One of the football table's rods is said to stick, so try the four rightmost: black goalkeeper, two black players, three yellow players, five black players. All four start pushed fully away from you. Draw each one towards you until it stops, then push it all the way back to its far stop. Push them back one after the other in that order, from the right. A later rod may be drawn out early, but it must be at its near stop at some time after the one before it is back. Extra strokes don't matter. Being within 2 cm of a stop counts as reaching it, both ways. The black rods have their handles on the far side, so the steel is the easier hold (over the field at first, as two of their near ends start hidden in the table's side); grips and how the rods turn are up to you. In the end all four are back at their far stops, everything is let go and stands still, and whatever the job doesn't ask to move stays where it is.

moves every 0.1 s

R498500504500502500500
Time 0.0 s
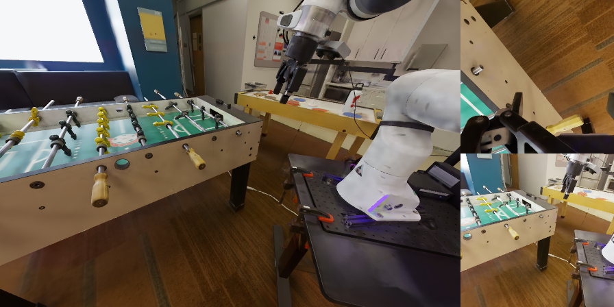C533 R541527376481598510500510401088e664442327

R497500507499504500500
R492502518499510500500
R487504528498515500500
R480513544497523500500
R475523555496528499500
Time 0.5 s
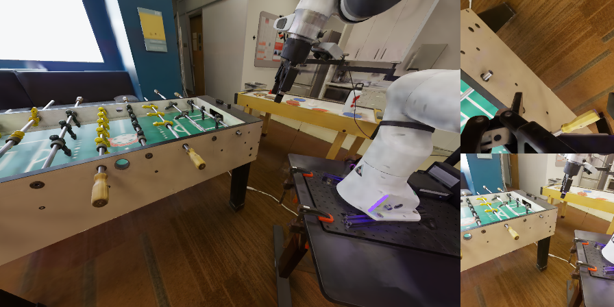C533 R539529383482598511484508402088e657438328

R470538564495533498500
R466549569495536498500
R464561571494537497467
R463568572494538497467
R464571569494536498469
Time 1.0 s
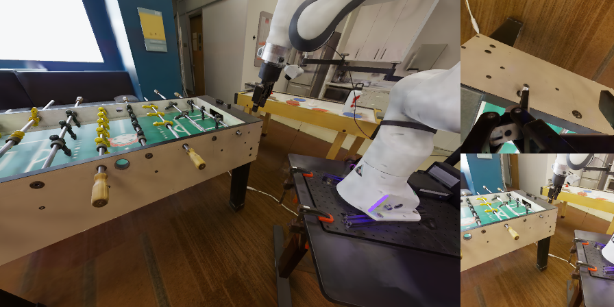C533 R530546405488599511444503417070e627430338

R465573567495534498480
R468573559496529498490
R471572552497524499500
R475569542498517499500
R478566535499512500500
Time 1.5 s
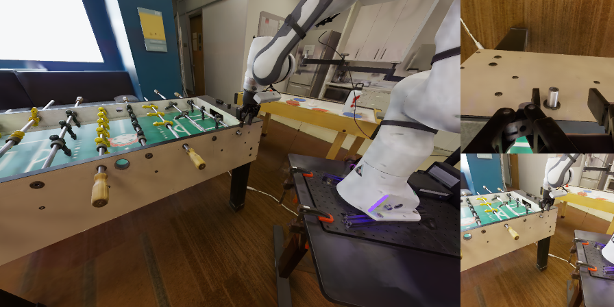C533 R522572422493599509421500439055e595435353

R481556528500507500500
R482547524500504501500
R485533518
R488522515
R491511511500500502460
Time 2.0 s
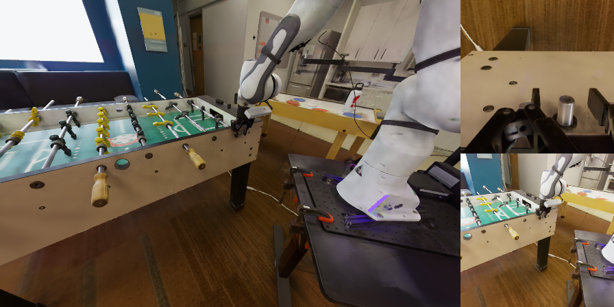C533 R518588428495599510418501443053e581444361

R493504508500499502460
R494501506500499502460
R495500505500499502460
R496503504500499502469
R496507504500500502479
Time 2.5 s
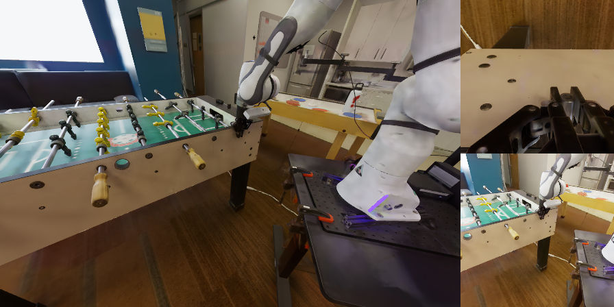C533 R518589428495599510418501443017e580445362

R498506504500500501483
R498506504500500501483
R498506504500500501483
R498506504
R498506504
R498506504
R498506504
R498506504
R501504500
R504502497
R512500485
R520499473
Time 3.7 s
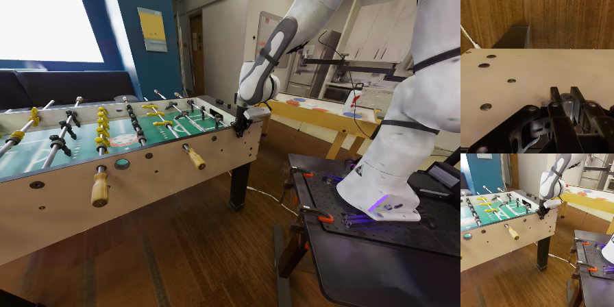C533 R518589428494599510418501443017e581444361

R533499455
R545499439
R550498431
R552498428
R548498435
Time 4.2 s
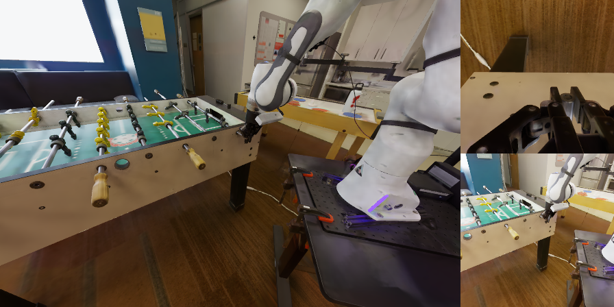C533 R529589412493599510418500443017e588438355

R542498442
R534498454
R527498463
R521498471
R518498476
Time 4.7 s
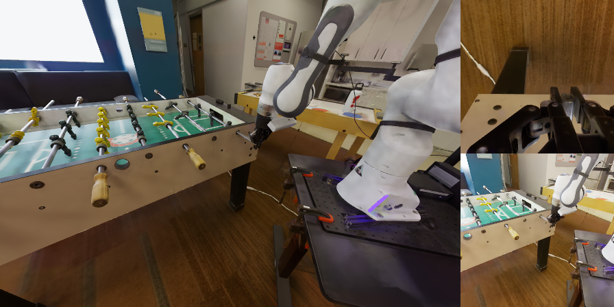C533 R538589400493599510418500442017e595434351

R516498479
R516498480
R513498483
R511498486
R510498487
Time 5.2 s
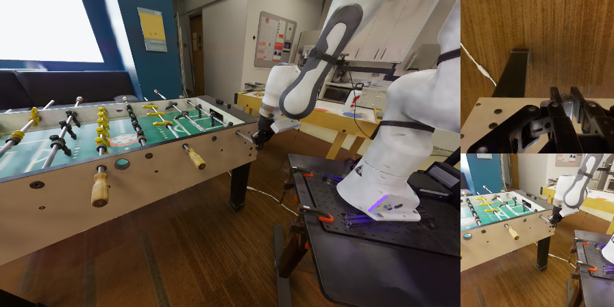C533 R539589398493599511418501442017e596434350

R510498487
R510498487
R510498487
R510498487
R510498487
R507498492
R503498497
R493498512
R482498527
R467498549
R453498568
